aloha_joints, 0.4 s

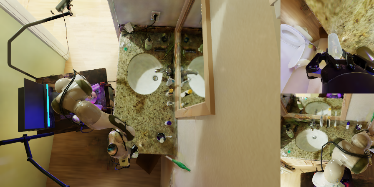R joints -34 16 -20 -125 33 164 -37, 364 -545 108, 30 -32 -90, 72 69 0, 59. Camera 452 -299 1311, 3 19 -98, 99 -16 0
[-0.601, 0.271, -0.356, -2.190, 0.574, 2.864, -0.653, 0.67]

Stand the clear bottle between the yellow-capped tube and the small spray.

[-0.579, 0.237, -0.381, -2.206, 0.530, 2.849, -0.614, 0.21]
